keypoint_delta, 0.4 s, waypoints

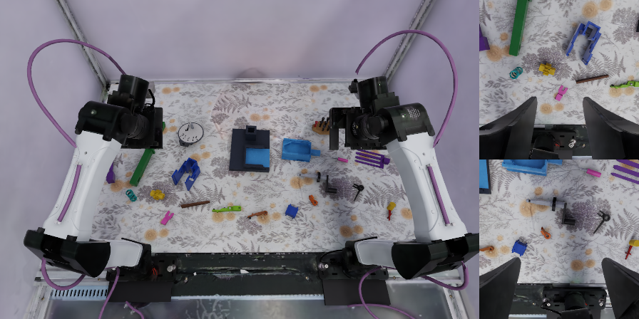R 285 678 451, -1 85 53, 100 0 1, 87. L -239 674 453, -2 84 53, 100 2 0, 49. Camera 958, 0 86 51, 100 0 0

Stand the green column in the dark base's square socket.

R500500500500500500500500500 L444612638489536403501529429
